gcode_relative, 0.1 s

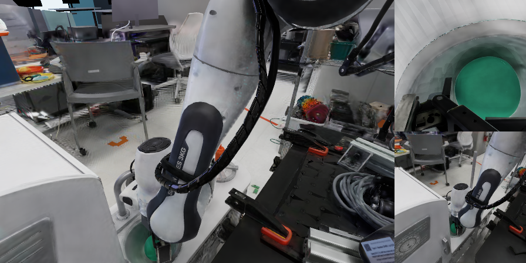R 553 170 -32, 2 8 -100, -89 46 2, 81. Camera 240 375 568, 54 -66 -52, -77 -63 0

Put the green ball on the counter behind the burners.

G91 G1 X0.3 Y-0.1 Z0.2 A0.0 B0.0 C0.0 S80.4
